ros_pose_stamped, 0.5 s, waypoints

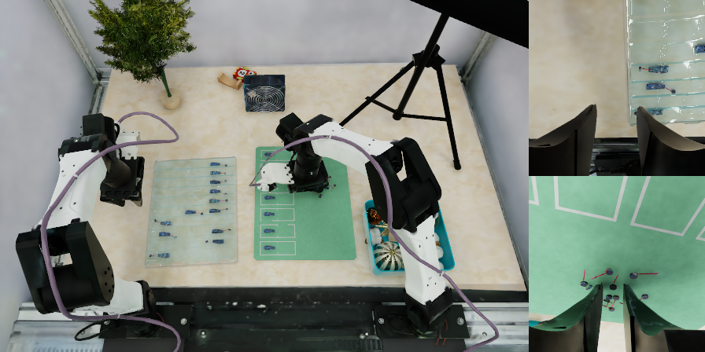R 336 -95 19, -2 4 -100, 97 23 -2, 18. L 258 351 112, 24 -1 -97, -1 -100 1, 40. Camera -155 16 959, 49 2 -87, 0 -100 -2
right_pose: {position: {x: 0.3361, y: -0.0954, z: 0.0187}, orientation: {x: -0.619, y: -0.785, z: -0.007, w: 0.021}}
right_gripper: {position: 0.0185}
left_pose: {position: {x: 0.2576, y: 0.3515, z: 0.1122}, orientation: {x: 0.992, y: -0.002, z: 0.123, w: 0.003}}
left_gripper: {position: 0.0395}

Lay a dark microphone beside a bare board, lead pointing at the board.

right_pose: {position: {x: 0.3361, y: -0.0954, z: 0.0147}, orientation: {x: -0.621, y: -0.783, z: -0.007, w: 0.025}}
right_gripper: {position: 0.0000}
left_pose: {position: {x: 0.2578, y: 0.3511, z: 0.1121}, orientation: {x: 0.992, y: -0.002, z: 0.123, w: 0.002}}
left_gripper: {position: 0.0391}
